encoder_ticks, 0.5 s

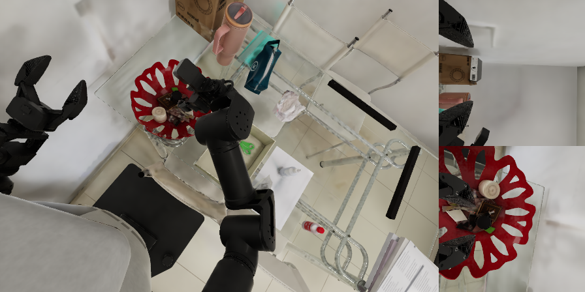R joints -54 -9 56 -87 12 48 68, 493 126 166, 6 56 -82, 99 9 14, 51. L joints 65 20 13 -142 18 -34 11, 304 313 375, 96 3 29, 2 -100 3, 92. Camera 241 -66 855, 26 -2 -97, 58 -80 17
1439,1949,2686,1056,2185,2599,2820,51,2793,2280,2194,438,2256,1657,2175,92

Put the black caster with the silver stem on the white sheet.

1429,1962,2694,1081,2153,2590,2785,50,2794,2287,2193,438,2256,1654,2183,92
